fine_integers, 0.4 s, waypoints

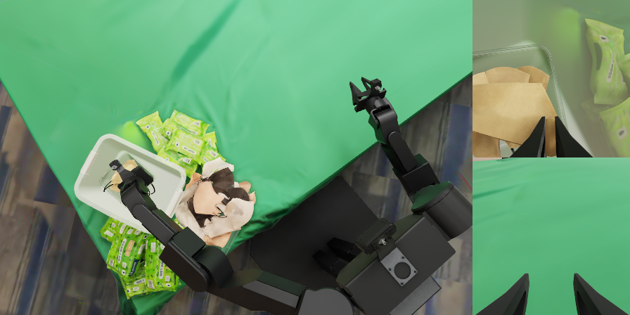R 412 -389 158, 88 -28 -38, -31 -95 -1, 42. L 671 391 107, 50 -18 -85, -4 -98 18, 8. Camera 364 204 1437, 9 -8 -99, -64 -76 0
41208,-38946,15847,24490,-3964,16429,4169,67139,39096,10747,28513,92,7752,838

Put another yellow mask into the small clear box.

41204,-38934,15833,24466,-3992,16434,4184,66936,39956,8311,28158,-188,7842,0
